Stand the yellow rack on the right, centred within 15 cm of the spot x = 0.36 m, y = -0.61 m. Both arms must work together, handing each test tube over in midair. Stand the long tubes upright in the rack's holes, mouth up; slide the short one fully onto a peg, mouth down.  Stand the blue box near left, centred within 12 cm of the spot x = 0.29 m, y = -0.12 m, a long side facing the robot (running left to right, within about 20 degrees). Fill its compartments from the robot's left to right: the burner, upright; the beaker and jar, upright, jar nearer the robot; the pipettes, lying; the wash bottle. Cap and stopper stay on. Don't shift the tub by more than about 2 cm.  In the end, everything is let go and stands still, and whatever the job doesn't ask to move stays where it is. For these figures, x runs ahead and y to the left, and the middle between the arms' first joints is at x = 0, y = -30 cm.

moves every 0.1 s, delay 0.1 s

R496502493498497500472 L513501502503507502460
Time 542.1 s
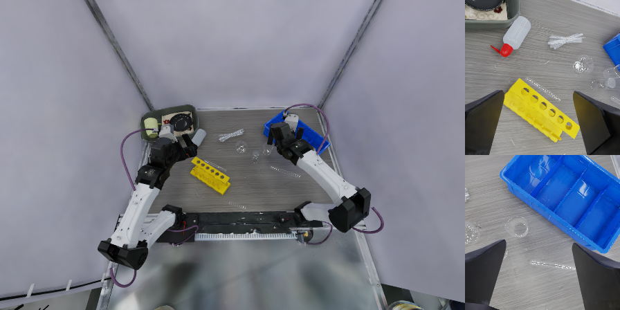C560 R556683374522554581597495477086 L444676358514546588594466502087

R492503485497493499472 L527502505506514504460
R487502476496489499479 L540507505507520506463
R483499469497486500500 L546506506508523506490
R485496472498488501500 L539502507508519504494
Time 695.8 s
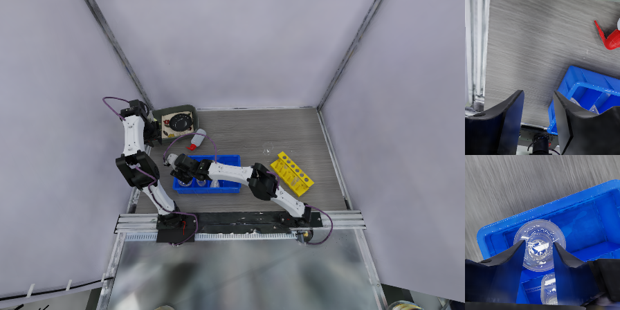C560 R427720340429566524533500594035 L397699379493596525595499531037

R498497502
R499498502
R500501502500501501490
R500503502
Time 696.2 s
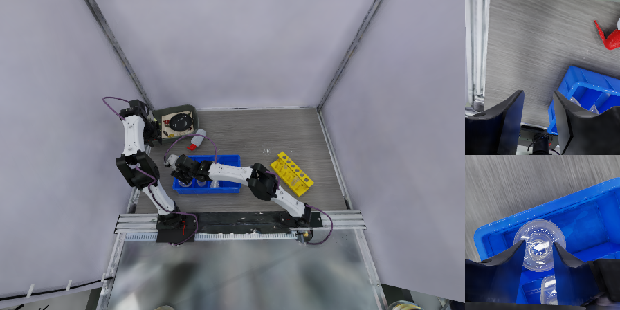C560 R427721340429566525533500594035 L397699379493596525595499531037

R500504502
R500504501
R500504502
R501504502
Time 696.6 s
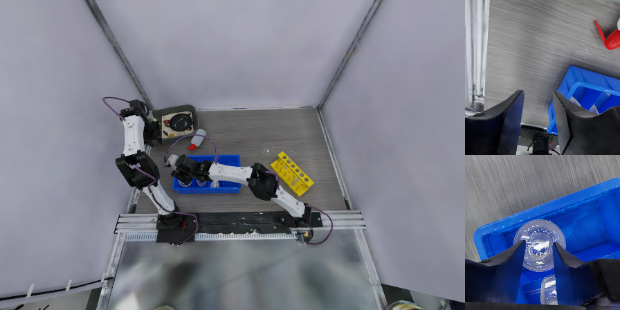C560 R427721340428565525533500594035 L397699379493596525595499531037

R501504501
R501504501
R501503501
R501503501
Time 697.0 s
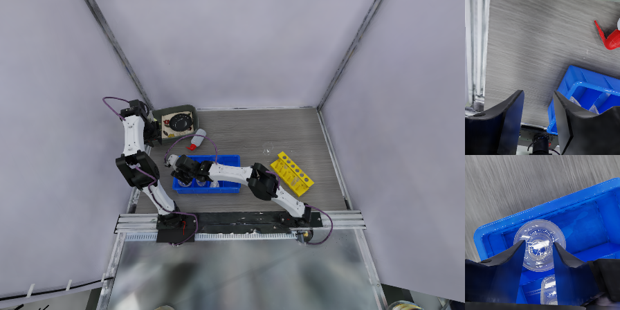C560 R427721340428565525533500594035 L397699379493596525595499531037

R501503501
R501503501
R501503501
R501503501
R501503501
R501503501
R501503501
R501503501
R501503501
R501503501
R501503500
R501503500
R501503500
R501503500500500499540 L500500500500500500540
R501503500500499499540 L500500500500500500540
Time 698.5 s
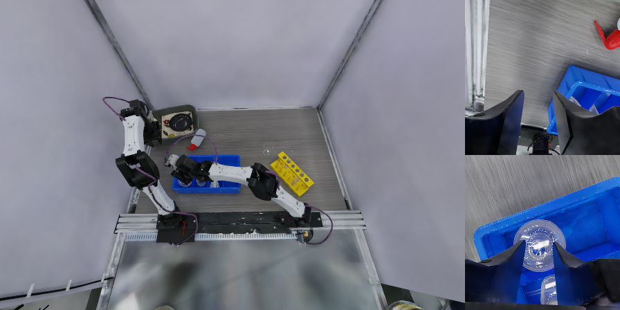C560 R427721340428565525534501594036 L397699379493596525595499531042

R501503500500499499540 L500500500500500499536
R500501500500499499512 L500500500500500500510
R500500499501499499508 L500500500500500500506
R500500499501499499505
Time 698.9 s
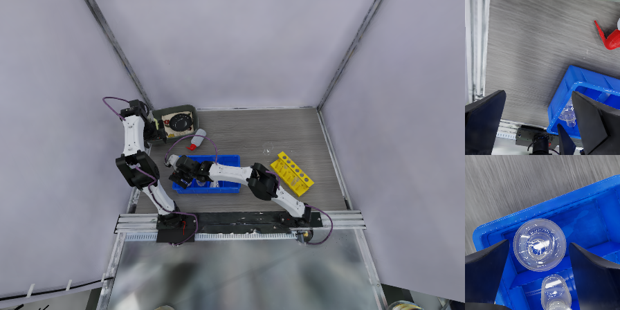C560 R427721340428565525534501594079 L397699379493596525595499531083

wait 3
R501485504500501501500 L502500505502501502500
R502471507500502502500 L504501510504503504500
R503457510500503503500 L506502514506505506500
R515458512500506503500 L511504516507507507500
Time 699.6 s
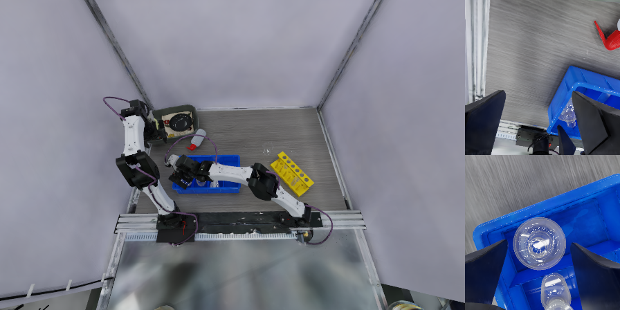C560 R427720340429565525534501594082 L397700380492596526595500530084

R530465517500509503500 L515503515508508508500
R545475521498511501500 L517500515509509509500
R538479519499510501500 L511493513510507508500
R534479521500511503500 L511489513511507509500
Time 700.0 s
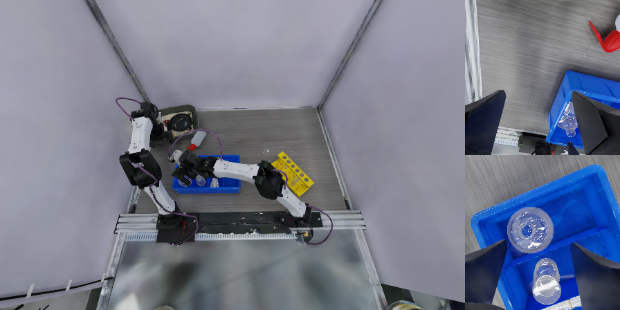C560 R435715343431567527538502592082 L403705382491596526597504522084

R534484519500512503500 L510488514512507509500
R543491518499513501500 L514492513511508509500
R534487516500512503500 L513491512510507508500
R534483521501513504500 L512492513510507508500
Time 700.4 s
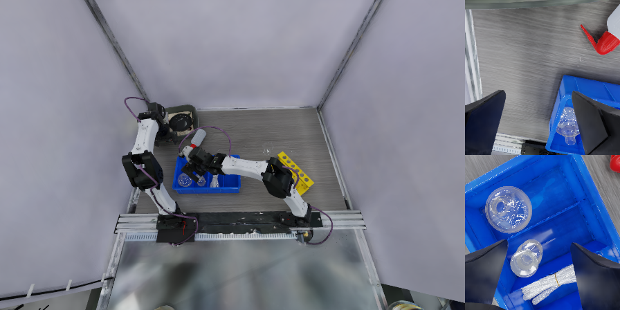C560 R446715347436570532546502589082 L408706384487594531599508515084

R535482521501514504500 L512491513511507508500
R541486521500515503500 L514492513511508509500
R534487518501514502500 L512490512511507507500
R535487519501515502500 L512490514511508507500
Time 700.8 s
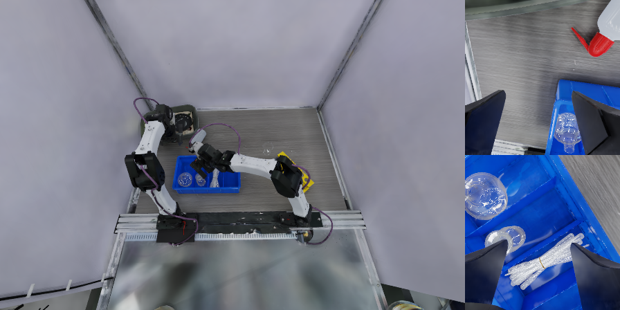C560 R457714352440571537555503583082 L413709386485593535599513508084

R537489519501515501500 L512490514511507507500
R545492519500517500500 L515492514511508508500
R539491518500515500500 L513490513511507507500
R540491518501516500500 L514490513512508508500
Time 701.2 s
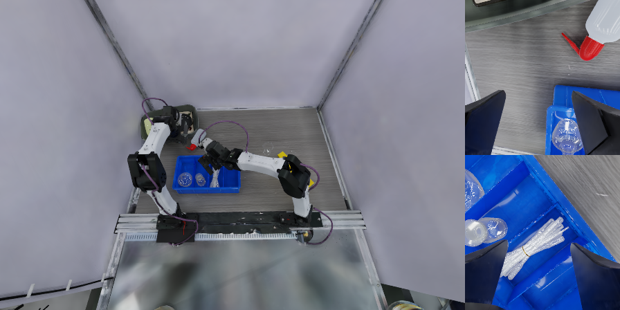C560 R468714357446572544565502576082 L418711388484591539598517501084

R542493515500516499500 L513489514512508508500
R549497514499518497500 L516490515513509509500
R539496513500515498500 L513488514511507506500
R541496514500515498500 L513489515512507506500
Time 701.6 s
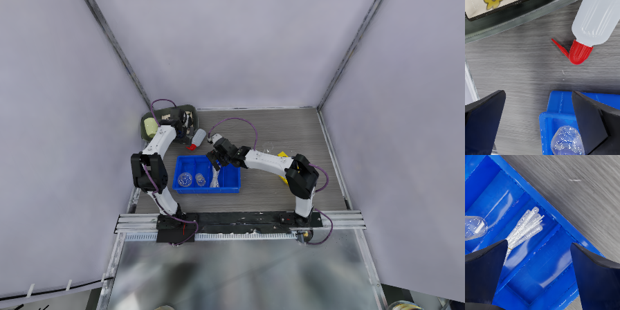C560 R478712361452572550574502567082 L423713389482588544597523492084

R543498513500514498500 L513489516512507507500
R549500513499514497500 L517491516512508508500
R554499517499515497500 L521492516512509508500
R554498518500514498500 L521492517512509508500
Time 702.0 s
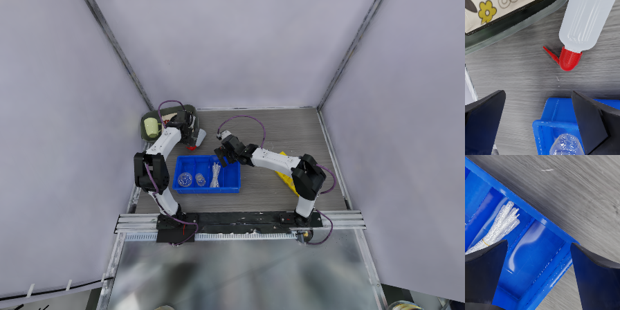C560 R489712366459573555581501559082 L428715392482586548595528486084

R553500516500513498500 L519494517512509508500
R552502515500511498500 L518494517512509508500
R550501515500509498500 L519496517512509508500
R549501515501508499500 L519497517511509508500
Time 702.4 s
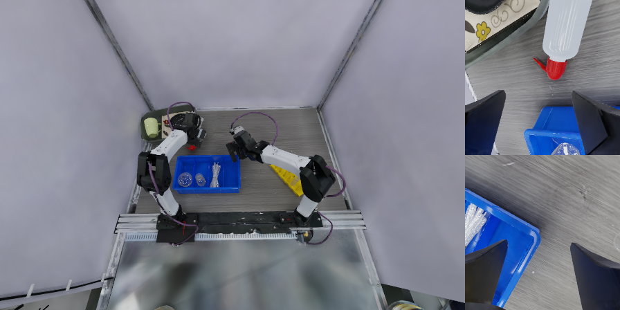C560 R504713372467574559588500548082 L435716394482581555591535478084

R534500510501504499500 L513496515510506506500
R532500509501502500500 L514498514509506506500
R531499511501501501500 L514503512507506506500
R538501513501502501500 L518507511506507507500
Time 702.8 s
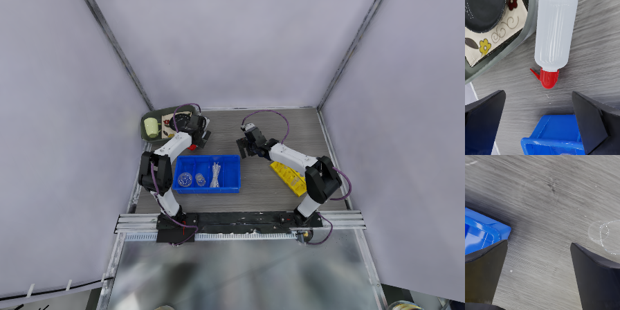C560 R517714376473575560591499542082 L440716396482577561587541473084

R530499511 L515506509505506505500
R530498511502501502500 L512504508505504504500
R529499511503500502500 L508502507505503504500
R534500512502500502500 L508501507505503503500
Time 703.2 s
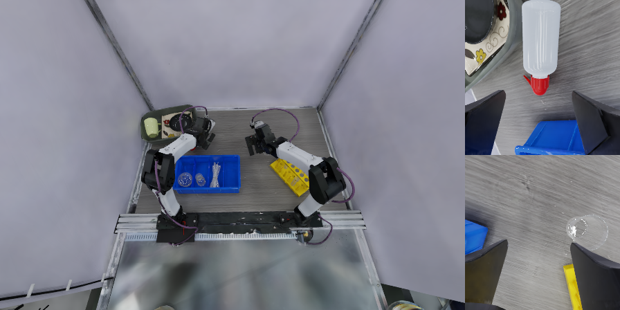C560 R528715380476575561593499538082 L445719397483576563583545467084

R531499511502501502500 L508502506505503503500
R525498510502501502500 L505501505504502502500
R518499506502500502500 L503499505504500502500
R516499505502500502500 L501498505504500501500
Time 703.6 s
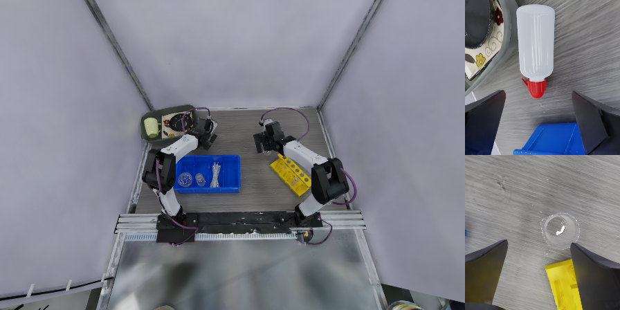C560 R538716384478575562594499534082 L446720397484575564581547465084

R514499504502500502500 L501498505504499501500
R514498504502501501500 L502497505504500501500
R511497503 L501497505504500501500
R509497502502500501500 L501498504504500501500
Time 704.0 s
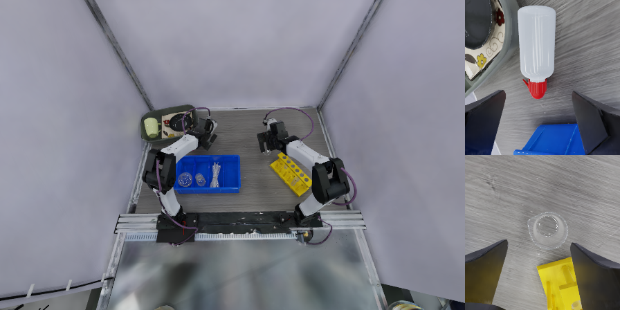C560 R543717386479575562595499532082 L446720398483575564581548466084

R509497502502501501500 L501499503
R509498502
R508498502 L500498501
R506498501
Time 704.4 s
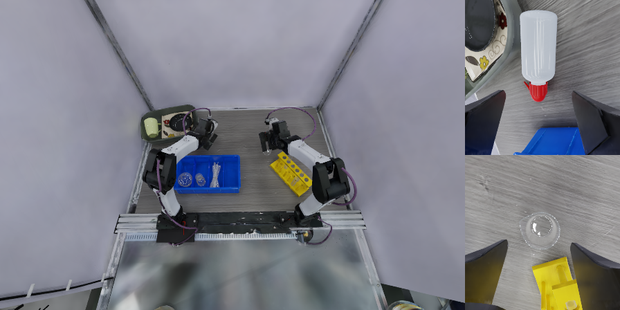C560 R546717387480575563595499531082 L447720399483573567581549467084

R503498500
R501498499
R500498499
R500498499
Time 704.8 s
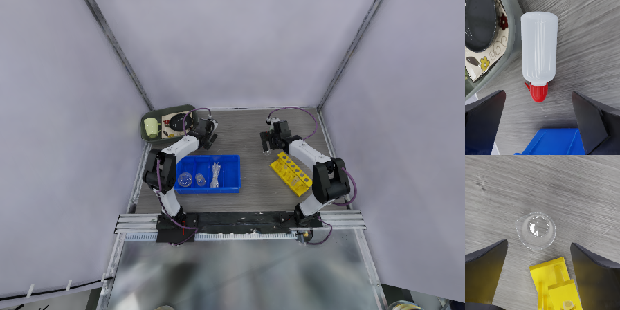C560 R547717387480575563595499531082 L447720399483572567581549467084

R500498499
R500498499
R500497500
R500497501
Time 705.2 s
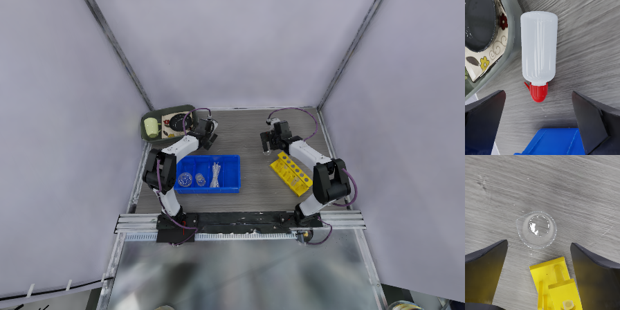C560 R547716387479575563595500531082 L447720399483572567581549467084

hold
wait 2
L496505510502501499500
L493511520504503498500
L489520521503503498500
